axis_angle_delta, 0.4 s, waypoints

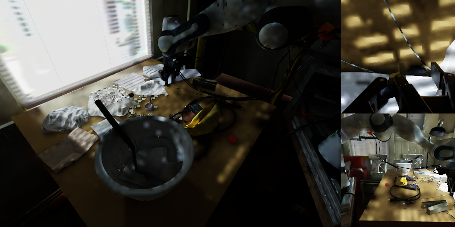R 694 -359 22, 2 -1 -100, 63 78 0, 42. Camera 479 472 530, 18 -73 -65, -97 -25 1

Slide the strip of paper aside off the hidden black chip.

position: 0.8 -0.2 -0.8; rotation: -0.06 -0.04 -1.00 5.7; gripper: 4.2
